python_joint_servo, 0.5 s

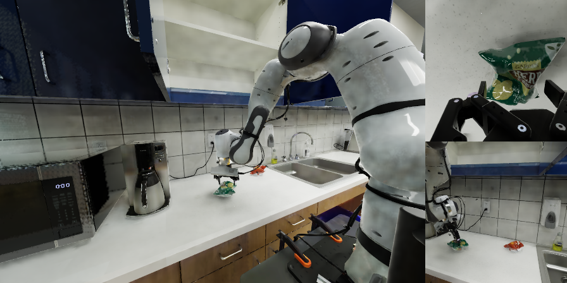R joints 3 21 10 -130 -46 156 89, 551 117 81, 23 -19 -95, 61 79 -1, 87. Camera -56 454 437, 92 -38 -13, -39 -92 -4
arm.servo_j([0.057, 0.372, 0.168, -2.274, -0.806, 2.720, 1.556])
arm.gripper.move(0.087)

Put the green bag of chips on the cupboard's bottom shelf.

arm.servo_j([0.092, 0.536, 0.093, -2.182, -0.888, 2.800, 1.637])
